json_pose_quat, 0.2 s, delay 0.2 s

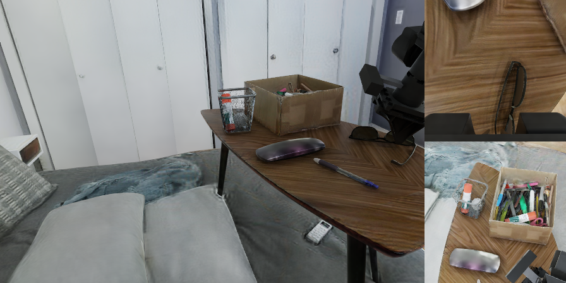R 392 -108 26, 38 14 -91, 80 -55 24, 13. Camera -58 474 304, 88 -26 -39, -31 -95 -6
{"arm": {"position": [0.392, -0.108, 0.026], "rotation": [0.029, 0.857, 0.473, 0.204], "gripper": 0.013}}

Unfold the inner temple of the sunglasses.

{"arm": {"position": [0.391, -0.107, 0.025], "rotation": [0.028, 0.857, 0.473, 0.203], "gripper": 0.000}}
